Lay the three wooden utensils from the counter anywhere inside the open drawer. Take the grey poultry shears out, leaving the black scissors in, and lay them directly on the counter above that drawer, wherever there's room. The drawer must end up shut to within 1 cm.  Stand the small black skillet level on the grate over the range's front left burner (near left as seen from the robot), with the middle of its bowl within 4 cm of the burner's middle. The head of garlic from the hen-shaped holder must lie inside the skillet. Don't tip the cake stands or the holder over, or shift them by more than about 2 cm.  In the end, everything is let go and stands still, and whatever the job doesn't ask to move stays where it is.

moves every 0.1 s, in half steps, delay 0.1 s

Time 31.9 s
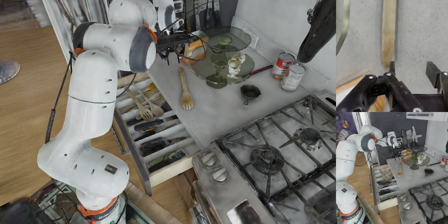C549 R511684492517599495402516491047e467588383

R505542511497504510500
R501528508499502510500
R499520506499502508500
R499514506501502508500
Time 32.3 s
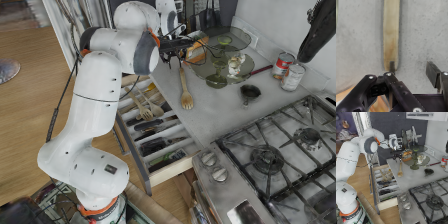C549 R512689493516599494402515491047e468592385

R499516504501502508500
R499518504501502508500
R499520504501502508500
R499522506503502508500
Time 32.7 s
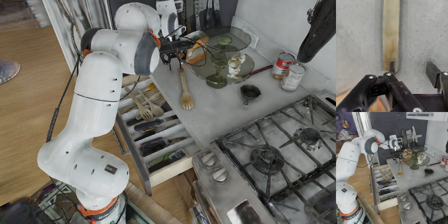C549 R512692492516599493402515491047e469593386

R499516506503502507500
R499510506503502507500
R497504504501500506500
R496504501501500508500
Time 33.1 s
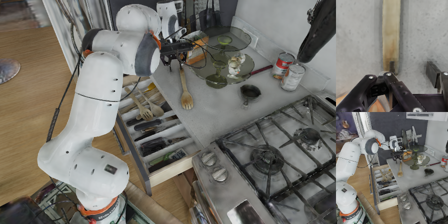C549 R513694493516599494402515492047e469594387

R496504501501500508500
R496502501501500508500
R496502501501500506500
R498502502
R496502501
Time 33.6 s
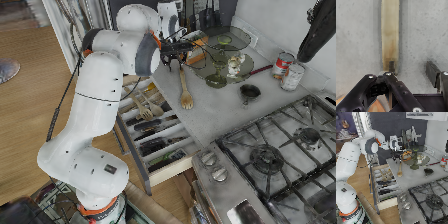C549 R513694493514599494401513493047e469594386

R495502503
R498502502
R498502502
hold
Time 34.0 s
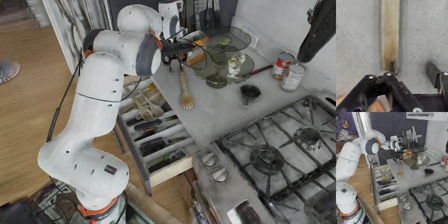C549 R512694493513599494401512492047e470594386

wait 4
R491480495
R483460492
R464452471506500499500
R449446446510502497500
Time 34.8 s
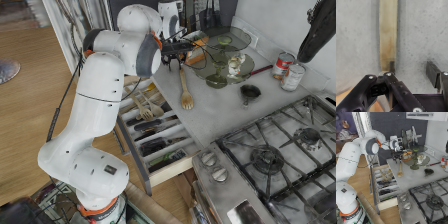C549 R511693494512599495401512491047e469592385

R442448427513502496500
R439452401517504496532
R442456385519506497532
R444458371519506497529
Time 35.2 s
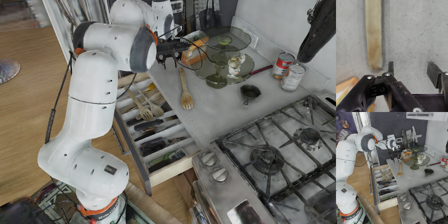C549 R504688489513599503401513491060e466583378

R463464359518506499520
R482468354518506501511
R497470350520506501500
R511474352520504503500
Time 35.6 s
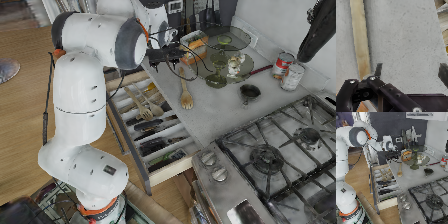C549 R501685476512599512401513494080e462571365

R516476357518502503500
R520478361518500503500
R511480393514500502500
R517482397512498502500
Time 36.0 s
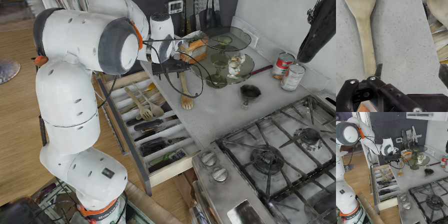C549 R505684460509598520401510495080e459564353

R524482400514498504500
R537484394515498506500
R531484411512500502500
R537484410510500501500
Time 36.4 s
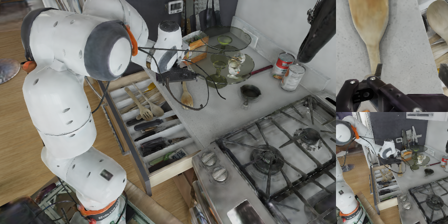C549 R509684452505597525400506495080e457562347

R537486410510498503500
R544486405511496506500
R534486420510498503500
R537496422509498505500
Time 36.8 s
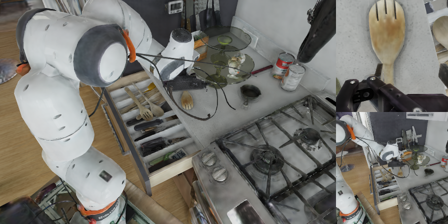C549 R516683442501596529400503494080e457561342

R534506428509498505500
R529508435507498507500
R520520456505498505500
R509528479
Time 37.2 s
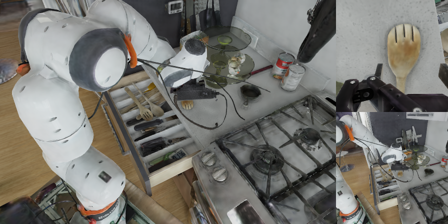C549 R523685435499594534400501494080e458560341

R501534494
R502536500
R506524503
R505518507
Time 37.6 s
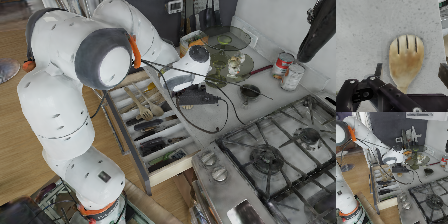C549 R523690433496594534400498493080e460561343

R503514507
R503512507
R501514506
R501514506
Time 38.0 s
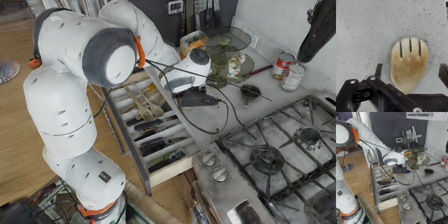C549 R524693435496594534400498492080e462562346

R501514506
R501508504
R502504500
hold
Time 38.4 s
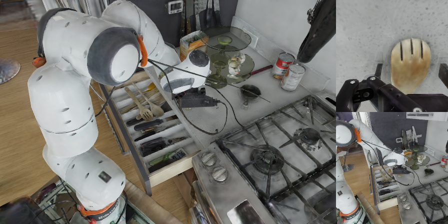C549 R523695435496594534400498492080e463563347

R502496498
R502494498
R502494498
R501496496
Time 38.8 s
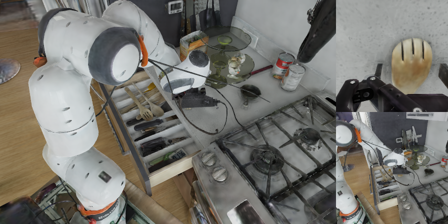C549 R524695436496594534400499493080e463563348

R501496496
R499498494
R499498492
R499500492
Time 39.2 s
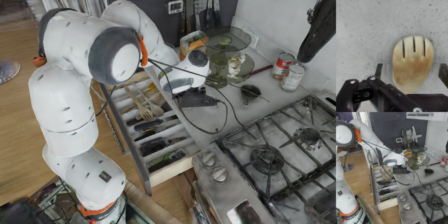C549 R524695436497594535400500493080e463563348

R497500492
R497498493
R497498495
R496496497
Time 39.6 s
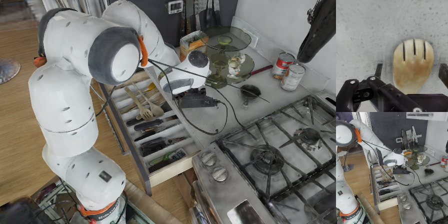C549 R524695436497594534400500493080e463563348

R496494497
R498494498
R498496500
hold
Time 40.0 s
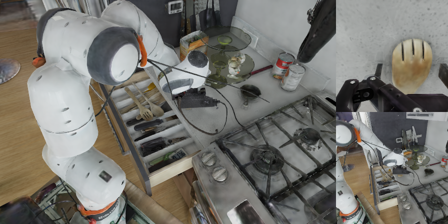C549 R524695435497594535400500493080e462563347

hold
hold
hold
R500502500498500500460
R500502500498500500460
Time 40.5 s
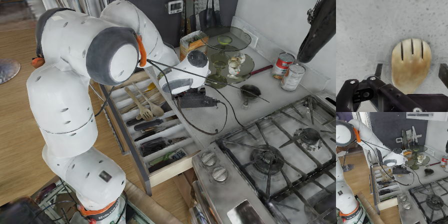C549 R524694435497594535400500493076e462563347

R500502500498500500460
R502502500498500500460
R502502500498500500460
R502502498498502500460
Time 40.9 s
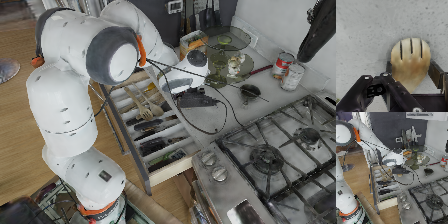C549 R524694435497594535400500493055e462563347

R502502498500502500460
R502502500500502500460
hold
hold
hold
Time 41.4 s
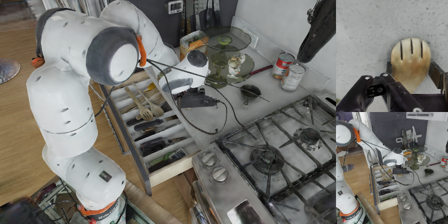C549 R524694435497594534400500493055e462563347

hold
R489486490
R476470483
R465456473
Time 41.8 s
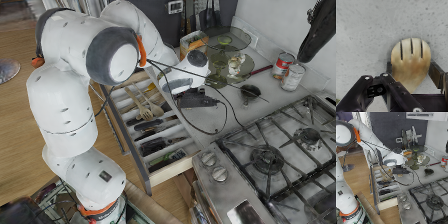C549 R524694435498594534400500493055e461562346

R456444470
R461450474
R468462481
R478476487
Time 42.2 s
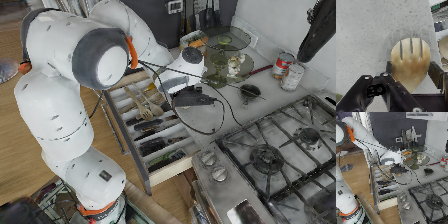C549 R520689432499594534400501494055e458560341

R485488492
R489492494
R488492496
R492492497
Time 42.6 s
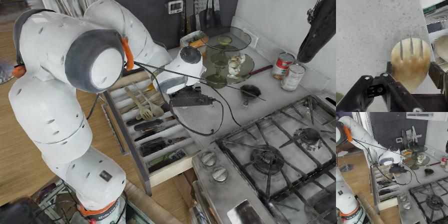C549 R519688431499594534400501494055e456560339

R494492497
R496494497
R498496498
hold
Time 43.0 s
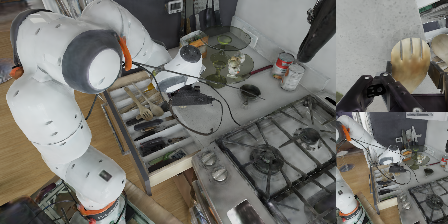C549 R518687431498594535400500493054e456559338

hold
hold
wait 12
R473500502497492504490
R443500502497486506490
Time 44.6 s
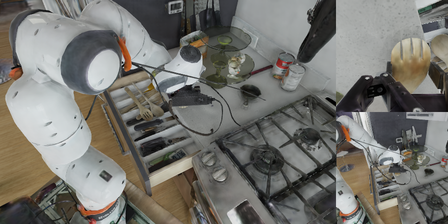C549 R517687431497594534400500493054e455559337

R417496504499480508490
R398492506499476508490
R392488505501474508490
R391486501501472508490
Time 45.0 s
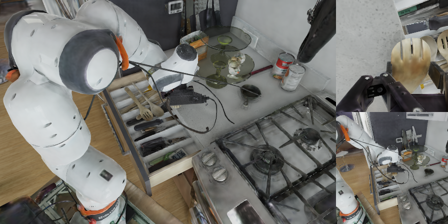C549 R505688432490595531401494484054e453559336

R391486499501472508490
R393488499503472508490
R393488501503472508490
R391488501503472508490
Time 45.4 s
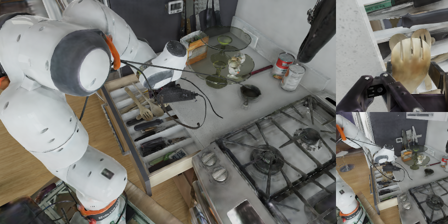C549 R491687432482595527405489472054e450558333

R393488503503472508490
R393490503505472509490
R393492503505472511490
R395494503505474511490
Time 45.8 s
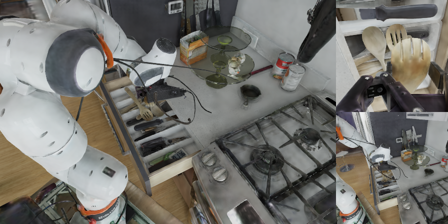C549 R478687432475594523409485462054e448558331

R403516502505476509490
R413538504505478509490
R423552503505480509490
R449574507503484505490
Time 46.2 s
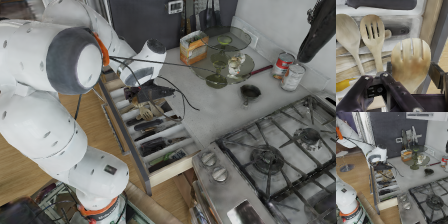C549 R464689431468593520414481452054e447558332

R474590512504490503490
R488602514504494501490
R496602516504496499490
R500592516504496499490
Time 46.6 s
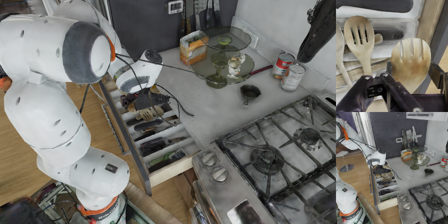C549 R459702430465592518417479449054e450560341

R499576520504496499490
R499560524506496499490
R500546526506496499490
R498538526507498497490
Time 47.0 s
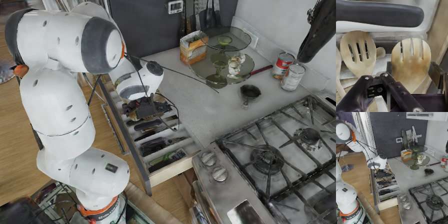C549 R459711430465592517417478448054e452562349

R499534524507498497490
R497530522507498497490
R497530520507498497490
R499530520505498497490
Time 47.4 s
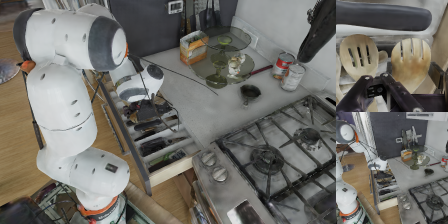C549 R459714430465592518417478448054e453564353

R499530520
R499524520504498499514
R499518520504498499514
R499514518507498497514
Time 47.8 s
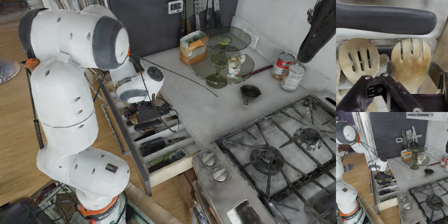C549 R459717430465592517417478448060e454565355

R499510518507498497508
R500510516507498497500
R498510516
R498510512
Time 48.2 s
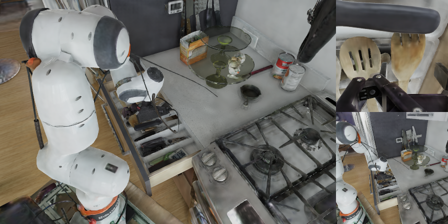C549 R459717432465592519417480448069e454565356

R499508508
R499504504
R500502502
hold
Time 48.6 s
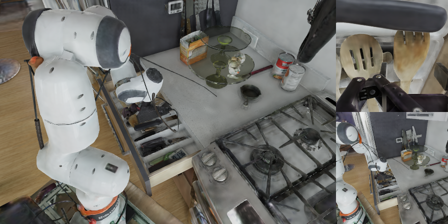C549 R459719433466592520417481447069e455566358

hold
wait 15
R502462498498502500500
R505428497498506500500
R516422490494522499466
